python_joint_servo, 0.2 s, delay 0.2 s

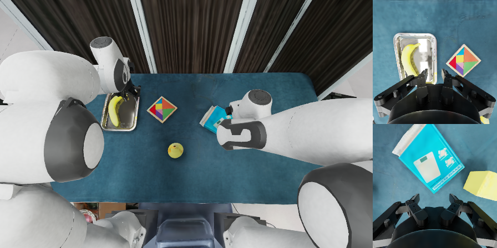R joints -9 5 13 -154 -2 157 -55, 407 -217 75, -2 0 -100, 28 -96 -1, 85. L joints -15 19 18 -123 -9 140 -37, 568 282 125, 0 0 -100, 3 -100 0, 40. Camera 104 -11 869, 41 2 -91, 4 -100 -1
right.servo_j([-0.149, 0.080, 0.219, -2.687, -0.033, 2.745, -0.963])
right.gripper.move(0.085)
left.servo_j([-0.254, 0.324, 0.314, -2.146, -0.152, 2.444, -0.653])
left.gripper.move(0.040)

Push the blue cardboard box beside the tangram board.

right.servo_j([-0.144, 0.107, 0.206, -2.682, -0.053, 2.785, -0.955])
right.gripper.move(0.084)
